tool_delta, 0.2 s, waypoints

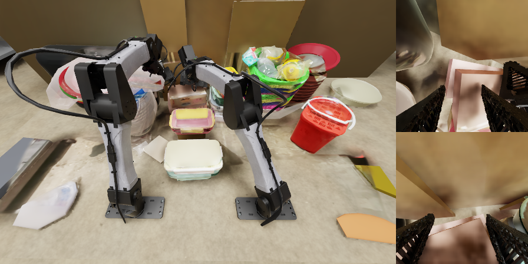R -21 402 669, 3 66 75, 99 7 -10, 93. L -156 393 604, 16 90 41, 90 -30 30, 64. Camera 553, -1 78 62, 100 1 0

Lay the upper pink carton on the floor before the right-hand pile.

R528491482506508515501 L500500500500500501499
